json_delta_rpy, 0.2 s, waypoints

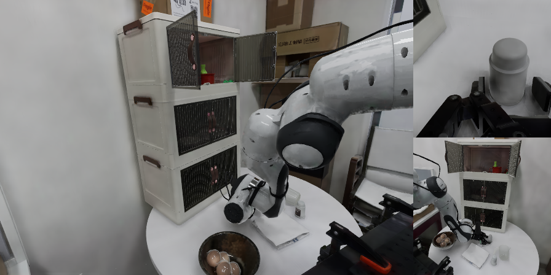R 684 -88 15, 57 -69 -45, -79 -60 -9, 58. Camera 22 472 612, 86 -43 -29, -46 -88 -5

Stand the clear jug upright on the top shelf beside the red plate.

{"arm": {"position": {"x": -13.0, "y": 11.2, "z": 28.8}, "rotation": {"roll": 0.4, "pitch": 0.1, "yaw": -0.5}, "grip": 0.66}}
